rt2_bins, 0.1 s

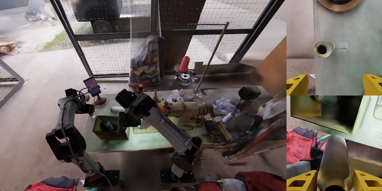R 205 62 644, 8 42 -90, 17 -90 -40, 36. L 400 374 495, 38 1 -93, 3 -100 0, 62. Camera -59 -34 1196, 64 -1 -77, -3 -100 -2

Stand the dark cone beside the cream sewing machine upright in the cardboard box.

0 131 132 126 126 126 122 255 129 130 126 128 127 128 82
